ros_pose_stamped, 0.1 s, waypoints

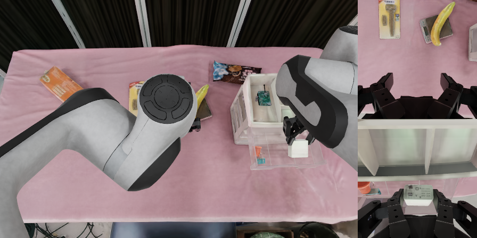R 429 -388 198, -38 -3 -92, 2 -100 2, 47. L 436 -15 263, 21 1 -98, 4 -100 0, 78. Camera 234 -35 849, 37 0 -93, 0 -100 0
right_pose: {position: {x: 0.4287, y: -0.3883, z: 0.1975}, orientation: {x: 0.980, y: 0.009, z: -0.196, w: 0.013}}
right_gripper: {position: 0.0465}
left_pose: {position: {x: 0.4365, y: -0.0149, z: 0.2633}, orientation: {x: -0.994, y: -0.020, z: -0.105, w: 0.005}}
left_gripper: {position: 0.0782}

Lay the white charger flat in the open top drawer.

right_pose: {position: {x: 0.4267, y: -0.3923, z: 0.1815}, orientation: {x: 0.980, y: 0.019, z: -0.199, w: 0.004}}
right_gripper: {position: 0.0119}
left_pose: {position: {x: 0.4371, y: -0.0154, z: 0.2641}, orientation: {x: -0.994, y: -0.021, z: -0.103, w: 0.005}}
